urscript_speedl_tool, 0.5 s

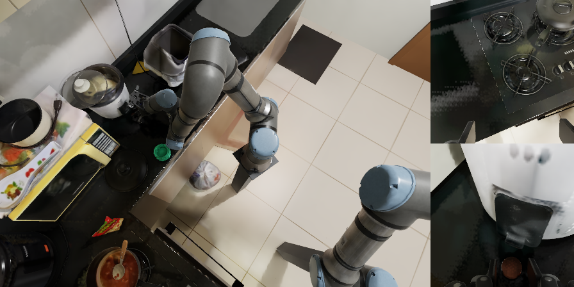R -410 1042 530, -70 71 13, 18 0 98, 36. L 262 669 -449, -41 89 -22, -56 -5 83, 88. Camera 1072, 0 94 33, 100 0 0

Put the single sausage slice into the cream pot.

speedl(in_tool([-0.003, 0.000, 0.007, 0.00, 0.00, 0.00]), a=5) # right
rq_move(255) # right
speedl(in_tool([0.000, 0.000, 0.000, 0.00, 0.00, 0.00]), a=5) # left
rq_move(0) # left
